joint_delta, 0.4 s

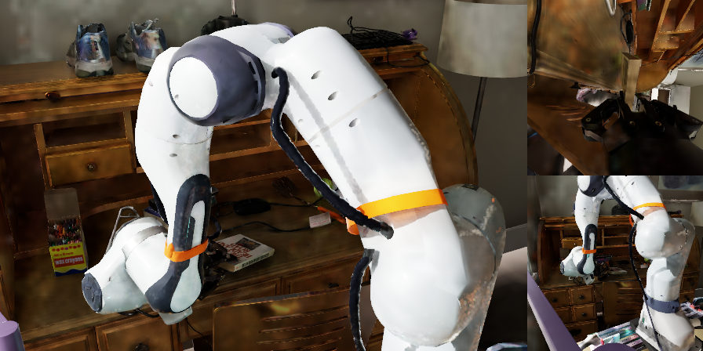R joints 22 42 1 -118 -76 104 -108, 524 -30 64, 22 -91 -34, 5 -34 94, 21. Camera -272 450 715, 73 -53 -43, -58 -81 0

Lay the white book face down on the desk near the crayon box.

R526472493471490476545479
